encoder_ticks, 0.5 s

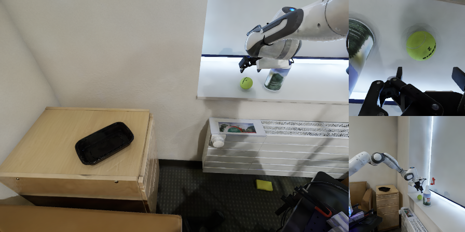R joints -25 49 -14 -83 20 152 -13, 662 -479 104, 32 -21 -93, 59 81 2, 88. Camera 299 371 605, 53 -47 -70, -67 -75 0
1765,2605,1893,1106,2274,3780,1901,88

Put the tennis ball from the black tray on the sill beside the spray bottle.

1800,2500,1864,985,2256,3776,1907,88
